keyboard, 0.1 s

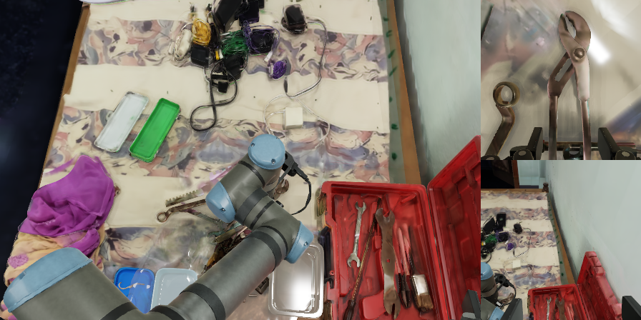R 261 429 53, 24 57 79, 97 -10 -22, 88. L 47 1111 402, -1 100 0, 71 0 -70, 54. Camera 1160, 0 90 43, 100 0 0

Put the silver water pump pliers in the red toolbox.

L> f6
